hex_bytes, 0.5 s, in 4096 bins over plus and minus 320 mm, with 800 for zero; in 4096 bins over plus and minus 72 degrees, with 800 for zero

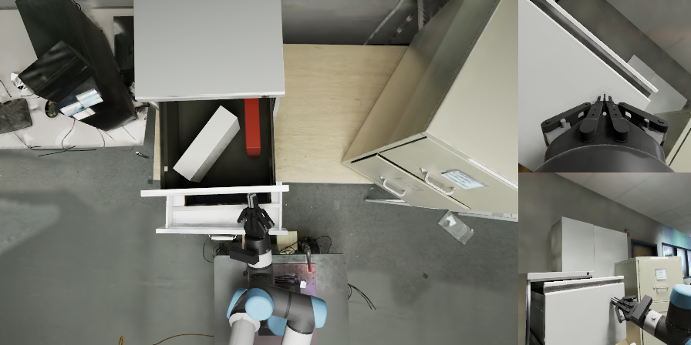R -16 958 -23, -11 -28 95, 78 -62 -9, 1. Camera 1502, 0 100 6, 100 0 0

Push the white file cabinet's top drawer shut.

7487C3AB78EE789810FFB
